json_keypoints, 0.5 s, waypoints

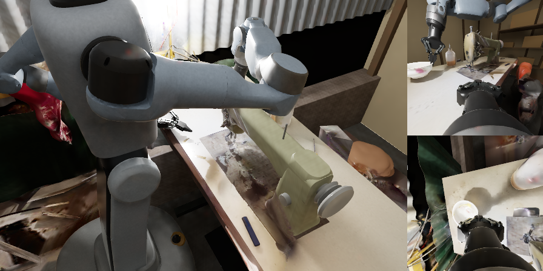R 469 175 64, -5 29 -96, -7 -95 -29, 3. L 251 87 28, 63 -74 -26, -76 -65 0, 0. Camera -67 -675 754, 32 66 -67, 90 -44 0
{"right": {"points": [475.0, 139.8, 179.0, 470.2, 185.8, 67.6, 468.6, 163.9, 61.0]}, "left": {"points": [175.8, 175.1, 59.3, 243.2, 80.2, 28.4, 258.5, 93.1, 28.3]}}

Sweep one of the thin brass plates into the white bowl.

{"right": {"points": [311.6, 104.1, 225.9, 309.2, 149.2, 114.3, 306.8, 130.2, 108.5]}}
